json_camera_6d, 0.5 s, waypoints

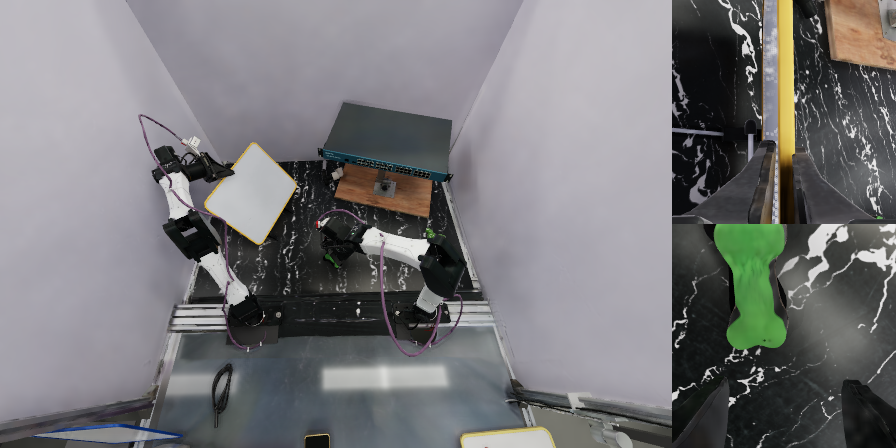R 17 118 946, -27 20 94, 71 -62 33, 52. L -410 -203 948, 66 -43 62, 64 -11 -76, 6. Camera 965, -1 -49 -87
{"right": {"position": [0.017, 0.118, 0.946], "rotation": [-0.653, -0.757, -0.020, 0.710, -0.620, 0.334], "gripper": 0.052}, "left": {"position": [-0.410, -0.203, 0.948], "rotation": [-0.399, -0.894, -0.205, 0.641, -0.112, -0.760], "gripper": 0.006}}

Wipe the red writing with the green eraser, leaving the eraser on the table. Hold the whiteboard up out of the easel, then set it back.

{"right": {"position": [0.022, 0.116, 0.938], "rotation": [-0.660, -0.751, -0.023, 0.699, -0.625, 0.349], "gripper": 0.052}, "left": {"position": [-0.407, -0.190, 0.962], "rotation": [-0.399, -0.887, -0.234, 0.662, -0.102, -0.743], "gripper": 0.000}}
